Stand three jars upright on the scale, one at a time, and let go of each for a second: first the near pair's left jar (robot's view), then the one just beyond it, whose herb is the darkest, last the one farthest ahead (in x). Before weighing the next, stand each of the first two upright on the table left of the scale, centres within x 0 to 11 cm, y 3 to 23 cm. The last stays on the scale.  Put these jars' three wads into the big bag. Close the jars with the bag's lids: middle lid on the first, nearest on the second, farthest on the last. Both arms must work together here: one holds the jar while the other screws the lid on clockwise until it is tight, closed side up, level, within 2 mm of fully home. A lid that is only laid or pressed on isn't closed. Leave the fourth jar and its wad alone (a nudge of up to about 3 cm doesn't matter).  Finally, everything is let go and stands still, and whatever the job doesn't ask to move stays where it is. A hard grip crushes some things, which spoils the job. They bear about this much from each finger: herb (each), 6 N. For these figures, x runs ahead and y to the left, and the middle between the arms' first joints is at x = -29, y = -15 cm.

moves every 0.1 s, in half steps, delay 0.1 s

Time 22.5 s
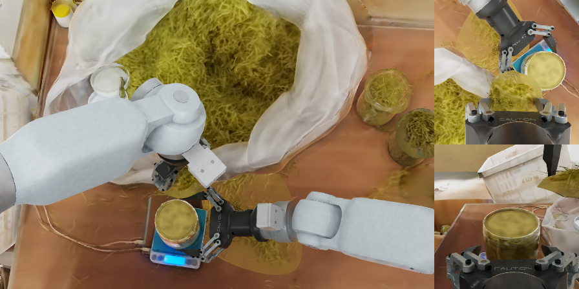C573 R483791293410544506507501600101e611696266 L489767315500600500428500431073e424645273

R528490497 L507516552500510500500e498540542
R528490497 L511516549499510498500
R535488493 L514520561502514499500
R542486495 L512530569501514502500
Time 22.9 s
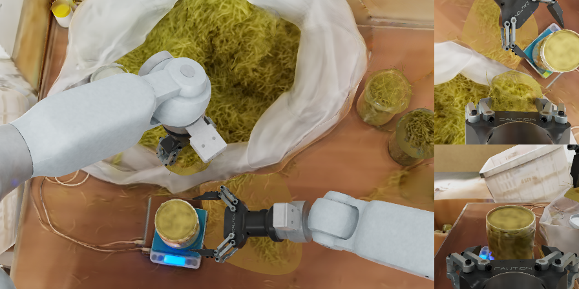C573 R490789293410544506507501600101e615694260 L491771327501600500421501439073e426653282

R526490497 L506520548500510500500e501544535
R528480497501500502500 L505526544502510499500e493550537
R540466494501500504500 L513536548499512498500
R533472500e528502449 L510532537498510501500
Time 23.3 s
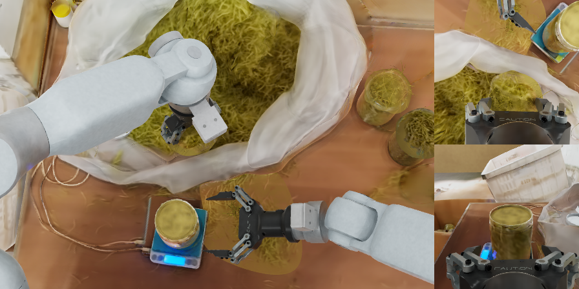C573 R497786292410543506507501600101e620692252 L493777337500600500415500447073e428661289

R516458500502502508500e525506454 L504536532500508500500
R510436497502502514500 L504552530502508499500e501552529
R506444498501500512500 L501548520500506500500e494550526
R502446499501500512500 L504540509499504498500
